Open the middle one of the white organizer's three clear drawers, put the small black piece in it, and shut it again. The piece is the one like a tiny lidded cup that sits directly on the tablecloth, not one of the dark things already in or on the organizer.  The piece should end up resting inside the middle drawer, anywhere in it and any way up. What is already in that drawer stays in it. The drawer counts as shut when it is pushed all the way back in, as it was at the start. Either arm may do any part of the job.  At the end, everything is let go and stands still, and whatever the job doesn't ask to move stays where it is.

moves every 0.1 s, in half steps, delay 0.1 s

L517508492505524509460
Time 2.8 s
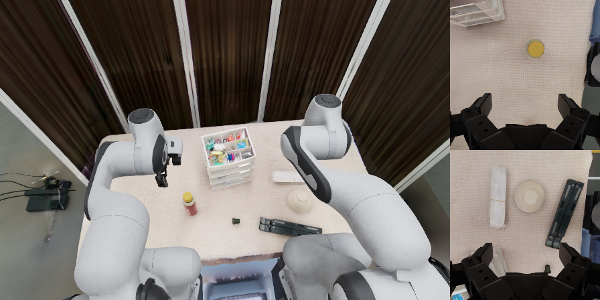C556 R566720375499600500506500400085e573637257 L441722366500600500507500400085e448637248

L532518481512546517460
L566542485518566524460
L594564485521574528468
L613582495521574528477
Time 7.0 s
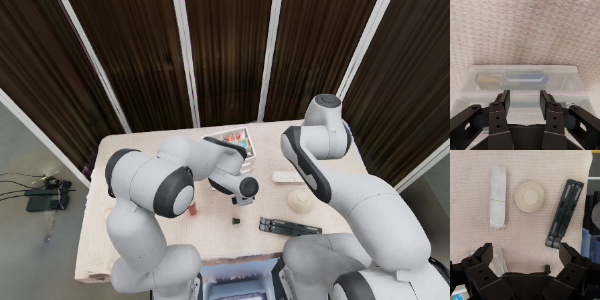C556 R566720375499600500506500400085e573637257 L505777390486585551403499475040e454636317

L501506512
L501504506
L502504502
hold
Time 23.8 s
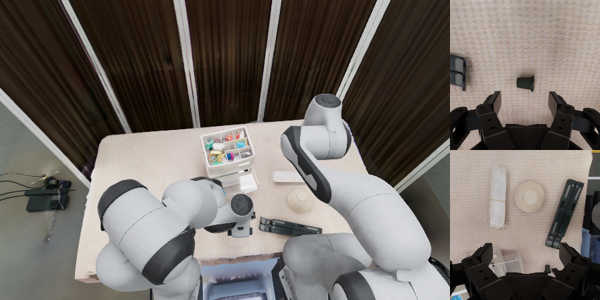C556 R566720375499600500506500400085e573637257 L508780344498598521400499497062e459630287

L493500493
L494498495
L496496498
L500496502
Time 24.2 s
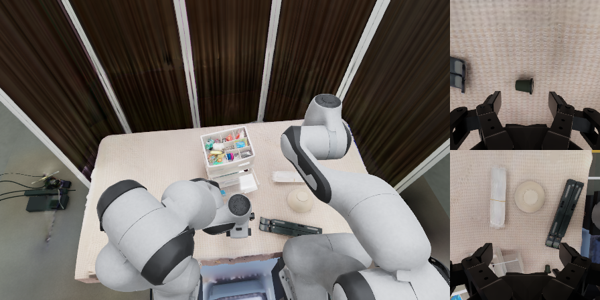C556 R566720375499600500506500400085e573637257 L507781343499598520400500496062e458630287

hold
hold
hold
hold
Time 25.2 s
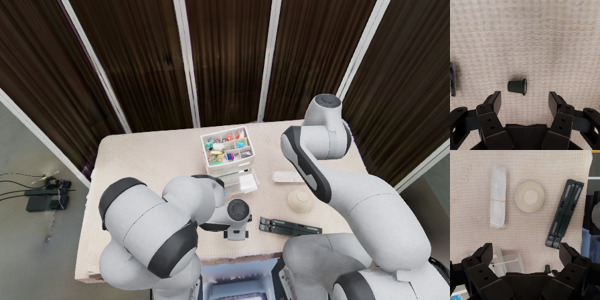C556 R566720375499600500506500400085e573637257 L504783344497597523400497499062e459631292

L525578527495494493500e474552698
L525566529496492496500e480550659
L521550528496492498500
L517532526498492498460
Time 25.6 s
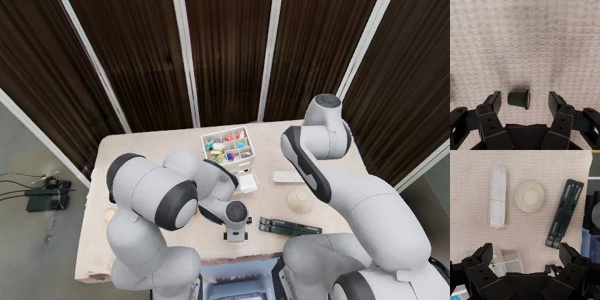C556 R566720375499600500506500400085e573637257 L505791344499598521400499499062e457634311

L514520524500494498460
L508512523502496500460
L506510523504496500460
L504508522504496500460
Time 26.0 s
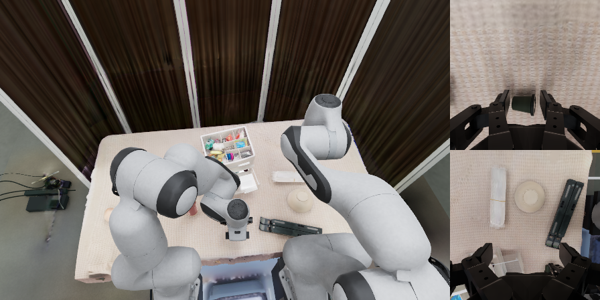C556 R566720375499600500506500400085e573637257 L507794344500598519400500498036e457636317

L504508519504496500469
L503508514502496500470
L501508510502498502470
L501508508500498502470
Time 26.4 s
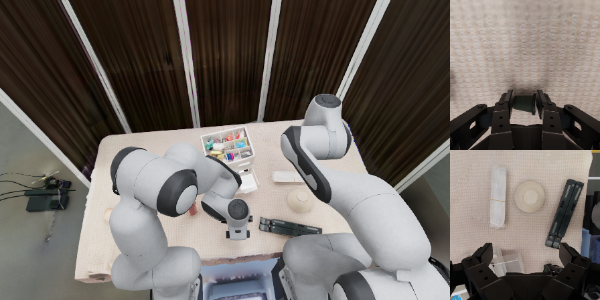C556 R566720375499600500506500400085e573637257 L507794346500598521400501497030e456637318

L499508506
L500508504
L500508504
L500508504
L500484502
L500458500
L499412506
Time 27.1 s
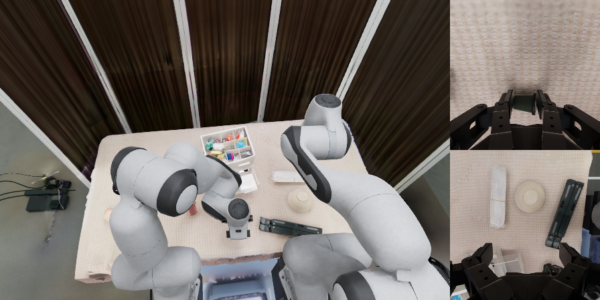C556 R566720375499600500506500400085e573637257 L507794346500598520400500496030e457636317

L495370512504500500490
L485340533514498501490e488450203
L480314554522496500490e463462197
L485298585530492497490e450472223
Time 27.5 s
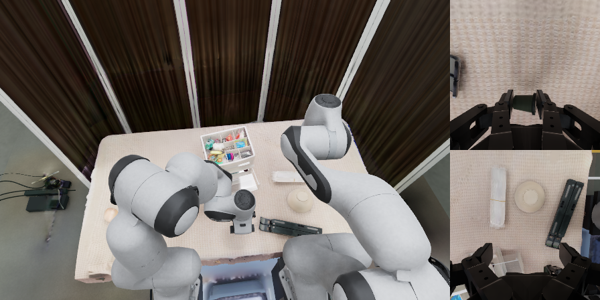C556 R566720375499600500506500400085e573637257 L509787348496599516400497493030e458633304

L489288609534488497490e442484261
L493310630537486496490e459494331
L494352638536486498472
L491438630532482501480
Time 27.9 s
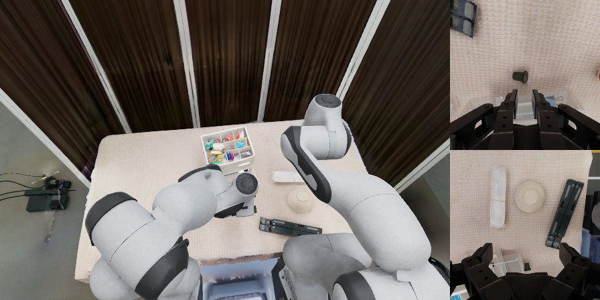C556 R566720375499600500506500400085e573637257 L508763364494595529401498485015e456629281

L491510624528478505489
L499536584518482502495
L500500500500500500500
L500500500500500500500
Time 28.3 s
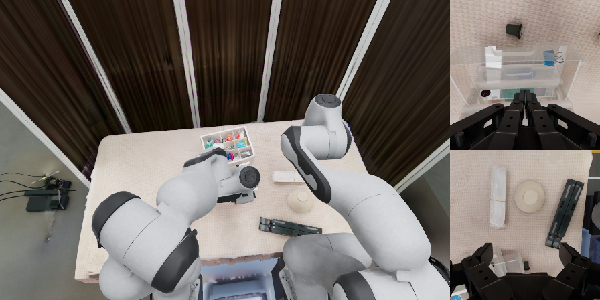C556 R566720375499600500506500400085e573637257 L504760380486590542403496476001e460630283

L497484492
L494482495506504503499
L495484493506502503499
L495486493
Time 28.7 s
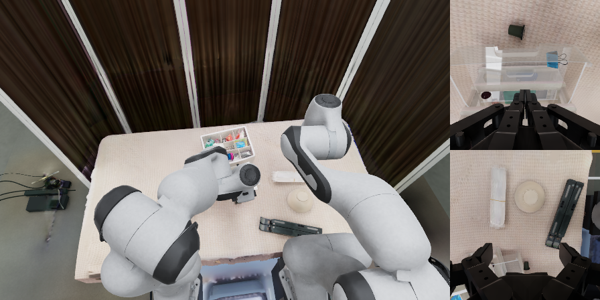C556 R566720375499600500506500400085e573637257 L504760380486590541403496476001e460630286

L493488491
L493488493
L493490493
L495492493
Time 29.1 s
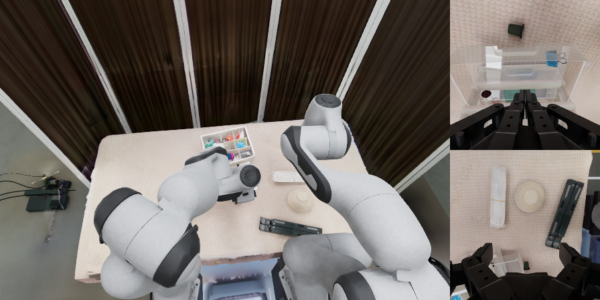C556 R566720375499600500506500400085e573637257 L504759380486590542403496476001e460630284

L496496496
hold
hold
L504502500
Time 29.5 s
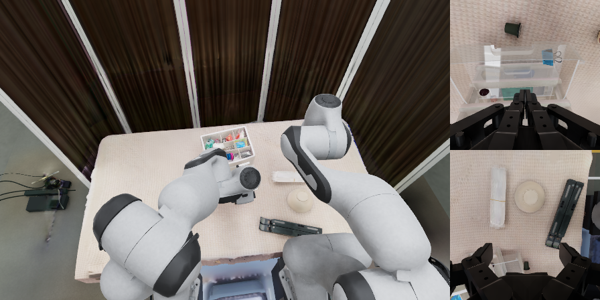C556 R566720375499600500506500400085e573637257 L503758379485589543403495476001e461630281

L506504501
L506504501
L515504473496502496529
L526504444497502492529
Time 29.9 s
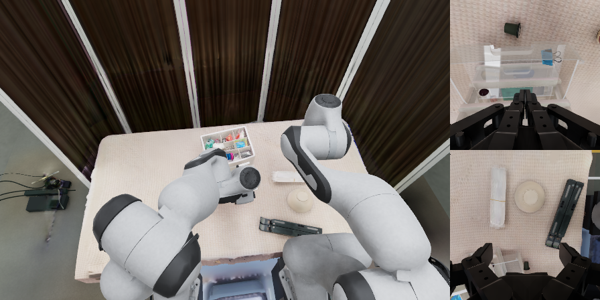C556 R566720375499600500506500400085e573637257 L503758379485589543403495476003e461630280

L530504423497502490525
L529514416501504494540
L522526418502504496540
L517530433502504498532
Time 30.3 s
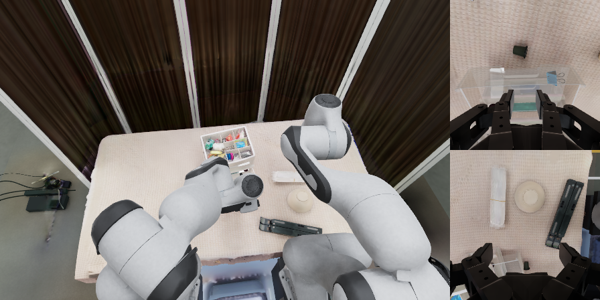C556 R566720375499600500506500400085e573637257 L508761369489591540402498478034e460630276

L513552449508502499524
L510570463516504500516
L506568479518504502507
L501572492520504500500e596526522
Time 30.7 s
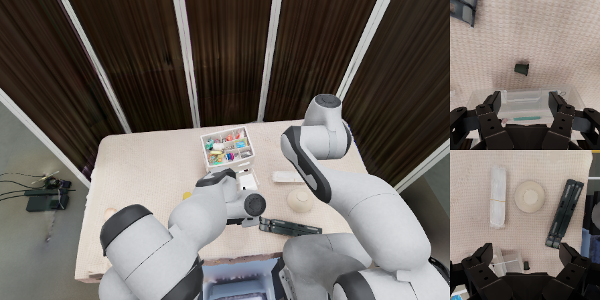C556 R566720375499600500506500400085e573637257 L511768361490589545402498483062e465632274

L502566504524504500500e626550489
L502554516526504501500
L506536523524502500500
L503528528526502503500e648612392
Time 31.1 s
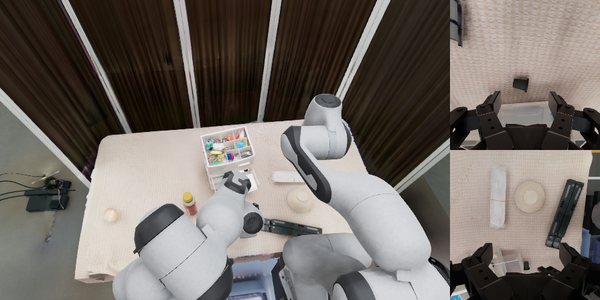C556 R566720375499600500506500400085e573637257 L510778358491585552401499485062e480637274

L503520532528504503500
L503518534528504505500
L501516534526504505500e617658381
L501514534524504504500
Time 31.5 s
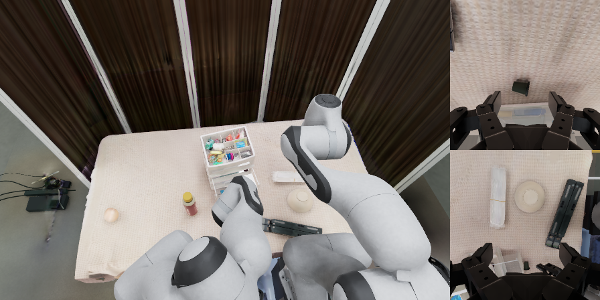C556 R566720375499600500506500400085e573637257 L510783359491581558401499487062e496651261

L503514532522502504500
L505512531520502502500
L510512525518502502500e542616440
L512506519512502499500
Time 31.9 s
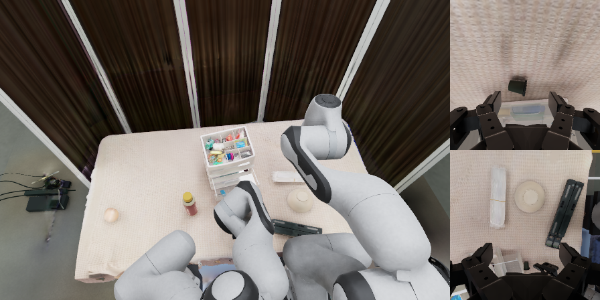C556 R566720375499600500506500400085e573637257 L508785362490576564401497488062e506667250

L515502514510500499500
L517498510506500497500
L518498504505500494500e503520486
L518498502505500494500
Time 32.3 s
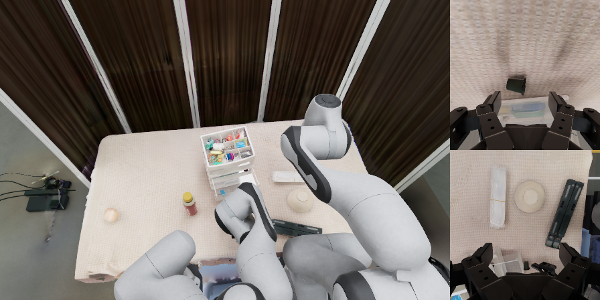C556 R566720375499600500506500400085e573637257 L508786364490574567401497489062e509675246

L516498502
L510500499
L506500501
L504500500
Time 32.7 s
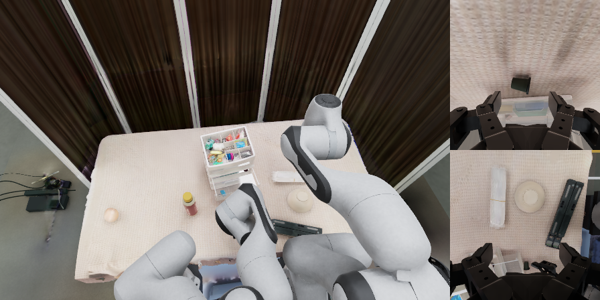C556 R566720375499600500506500400085e573637257 L509786364491573568401498489062e509676245

hold
hold
hold
hold
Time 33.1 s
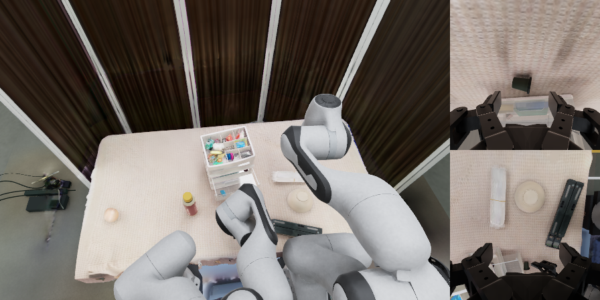C556 R566720375499600500506500400085e573637257 L510785364491572568401499489062e509677245

Le488462517
Le482446522
L492502497e475434526
L477502492495498508500e473424531
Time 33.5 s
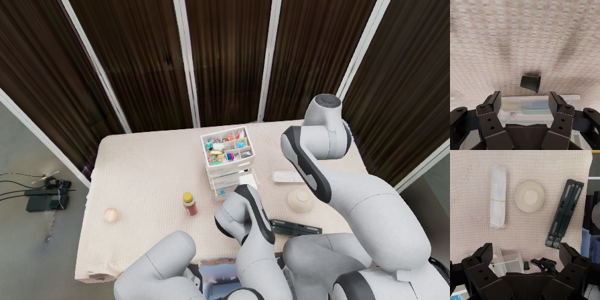C556 R566720375499600500506500400085e573637257 L513785365494571570401502490062e509676245

L473502485491496507500e472422535
L482502484489498505500e476430538
L493502489492498501500
hold
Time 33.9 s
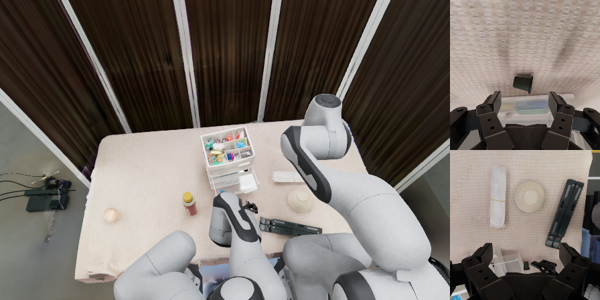C556 R566720375499600500506500400085e573637257 L510786364491572569401499489062e506669247

L502498504
L501496510
L501496512
L501498510506500501500
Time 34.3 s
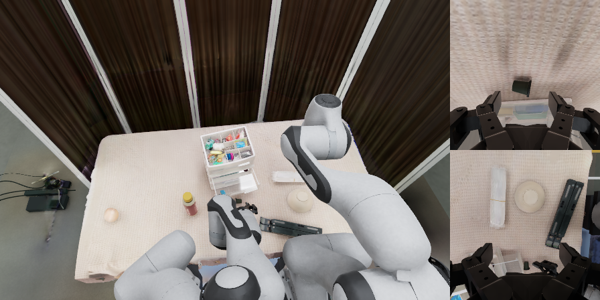C556 R566720375499600500506500400085e573637257 L510786363491575566401499488062e504664250

L501498510
L501496510
L503496510
L503496508
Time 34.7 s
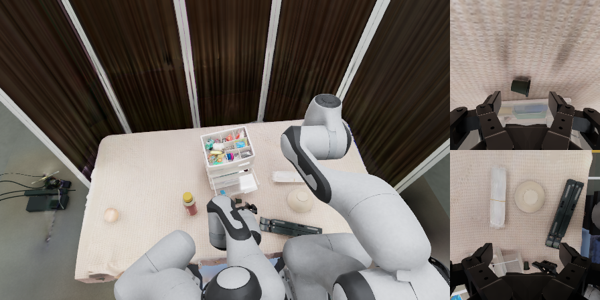C556 R566720375499600500506500400085e573637257 L509786363491574567401499488062e505665250

L508496505
L508498503
L506498499
L504500498
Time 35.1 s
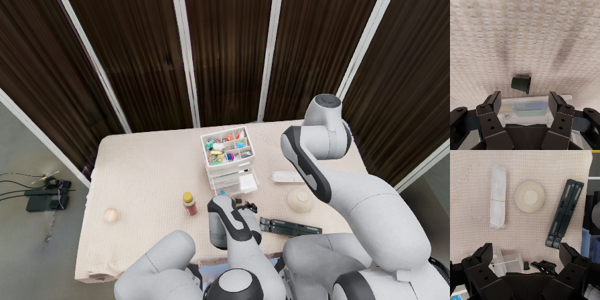C556 R566720375499600500506500400085e573637257 L509786364490573568401498488062e505666249

hold
hold
hold
hold
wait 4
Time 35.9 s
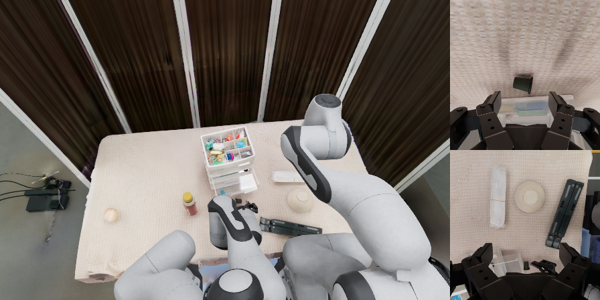C556 R566720375499600500506500400085e573637257 L510786364491573568401499488062e505666249

hold
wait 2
L499514510
L500526520498496500500
L500528524
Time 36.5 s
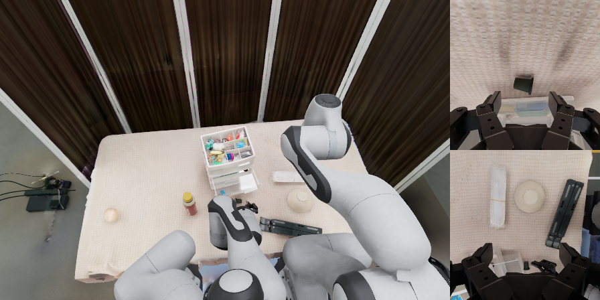C556 R566720375499600500506500400085e573637257 L510786364491573568401499488062e506667250

L501530532
L503526534
L505526533
L505522529
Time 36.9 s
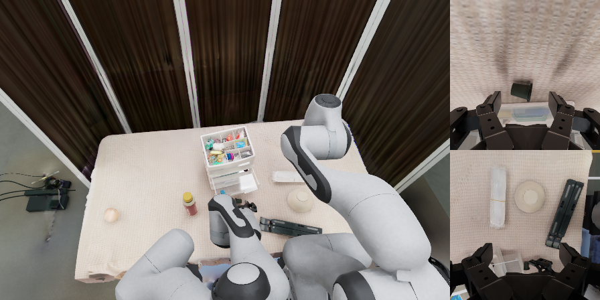C556 R566720375499600500506500400085e573637257 L509790367490573567401499486062e510670253

L505520527
L506518525
L504518524
L504516521
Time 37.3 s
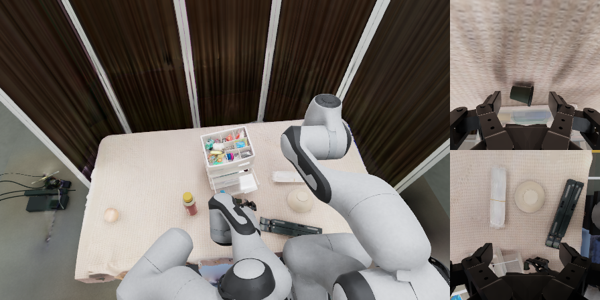C556 R566720375499600500506500400085e573637257 L509792369490573567401499486062e513672256

L504514519
L504512519
L507510515
L507508513
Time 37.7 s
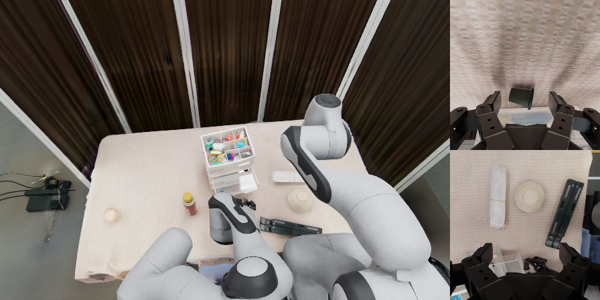C556 R566720375499600500506500400085e573637257 L509794370490573567401499486062e514674257

L507506511
L507504511
L505504511
L503504510
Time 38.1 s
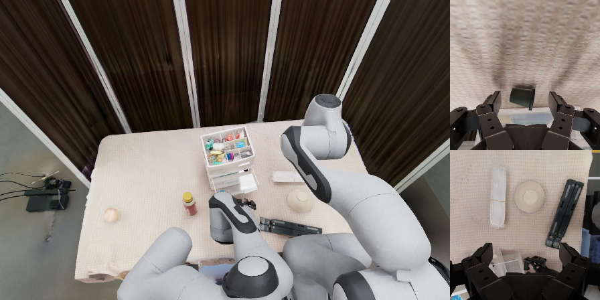C556 R566720375499600500506500400085e573637257 L509794371490573568401499486062e515675258

L501504506
L502504504
hold
hold
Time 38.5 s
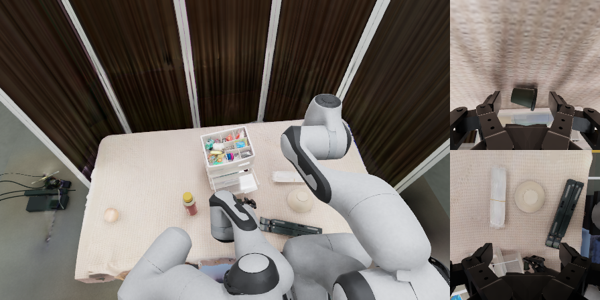C556 R566720375499600500506500400085e573637257 L509795372490573567401499486062e516675259

hold
hold
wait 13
L498498498500500500460
L498498498500500500460
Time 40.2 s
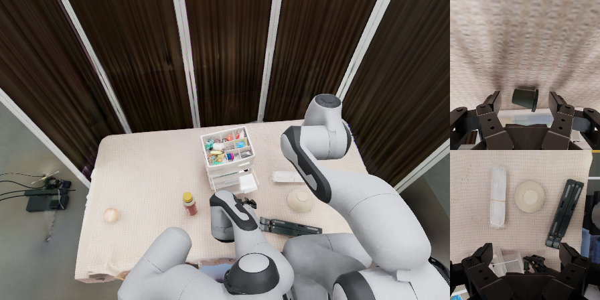C556 R566720375499600500506500400085e573637257 L510795372490573567401499486060e516675259

L498498500500500500460
L496498500500500500460
L492500499500498500460
L492502499500498502469
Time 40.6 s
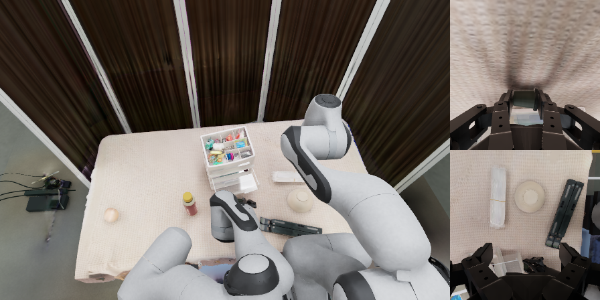C556 R566720375499600500506500400085e573637257 L510794372491573567401500487030e515675259

L494502499500498502472
L496502500500500502472
L496502500500500502472
L496502500
L496502500
L496502500
L496502500
L496502500
L496502500
L496502500
L496502500
L496502500
L496502500
L496502500
L496502500
L497486488
L498472478
L505454452492498499490
L517440431484496496490
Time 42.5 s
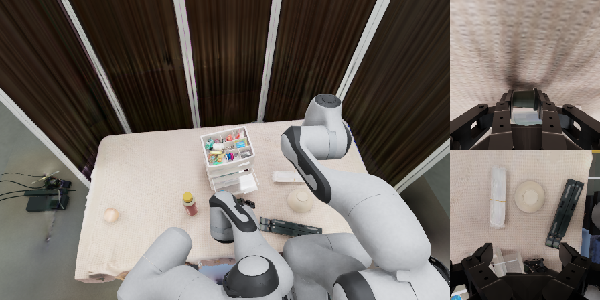C556 R566720375499600500506500400085e573637257 L509793371490573568401498487028e513673257

L526416422471492493490
L526402418457488490490
L519388430445488486490
L508390439435488485490
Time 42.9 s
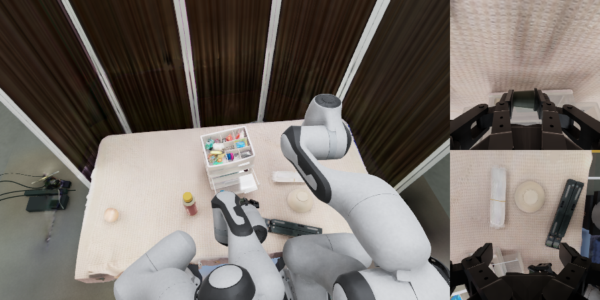C556 R566720375499600500506500400085e573637257 L512779366487574566402499482028e499659252

L496406459433488485490e278340606
L490416481437490488490e315386596
L486440515451492491490e378426590
L490458541464496494490e433454584
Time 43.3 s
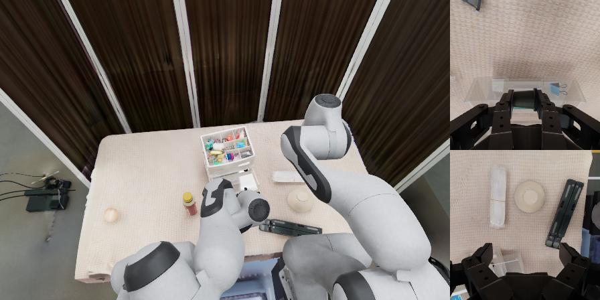C556 R566720375499600500506500400085e573637257 L511762364488586549403500475028e473638258

L494476556478500496490
L496498556486502497490
L499512552492504499490
L499516548496504500490
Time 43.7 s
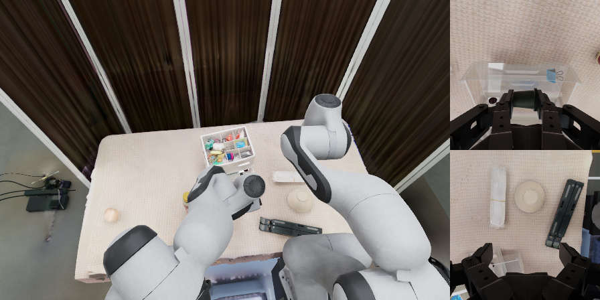C556 R566720375499600500506500400085e573637257 L508757370488590541404500472028e467634265

L503518545
L510514539
L513512533499502494490
L515510532501502494490
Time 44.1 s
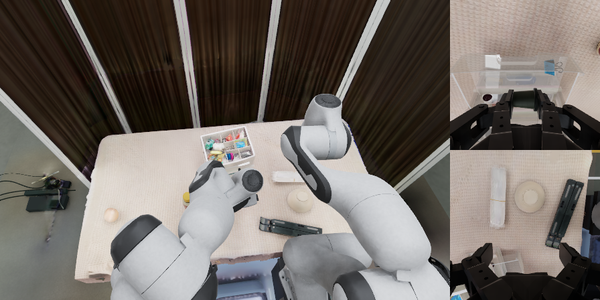C556 R566720375499600500506500400085e573637257 L505759375486590541404497473028e470634270

L517510530501502494490
L515508530501502492490
L515508528499500492490
L516504522499500492490
